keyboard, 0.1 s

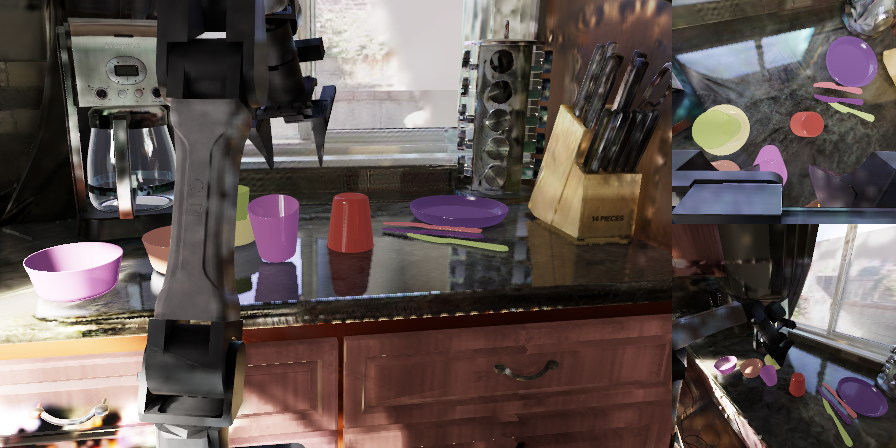R -61 146 864, 18 88 43, 97 -11 -20, 74. Camera 298, 0 27 96, 100 0 0

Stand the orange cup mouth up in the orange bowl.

> d19 f11 w3 k2 e2 j2
